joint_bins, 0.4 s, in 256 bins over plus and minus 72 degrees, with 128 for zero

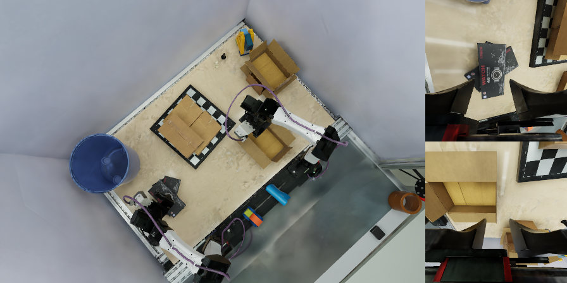R joints 15 100 86 -74 -9 -78, 311 -224 139, -2 17 -99, 100 6 -1, 59. L joints 21 85 58 -37 21 6, 316 360 110, 50 -19 -84, 8 -96 27, 86. Camera 276 84 1353, 8 -7 -99, -66 -75 0

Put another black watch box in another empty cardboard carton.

127 130 111 148 128 130 161 128 130 119 139 128 129 255
